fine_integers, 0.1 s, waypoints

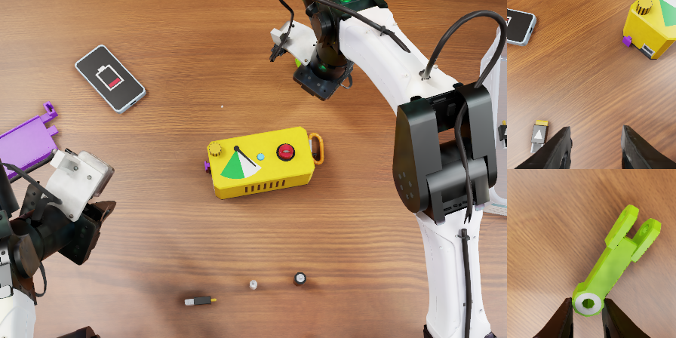R 460 -94 22, 9 7 -99, 78 -63 3, 18. L 223 234 152, 54 -35 -76, -54 -84 0, 30. Camera 19 35 906, 31 -2 -95, -1 -100 1
46008,-9408,2240,-28057,-13485,-1773,1827,22262,23364,15204,26646,-7872,9772,3004

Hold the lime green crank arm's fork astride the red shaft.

44595,-8161,6043,-30248,-8922,-2711,0,22312,23367,15207,26697,-7673,9728,2968
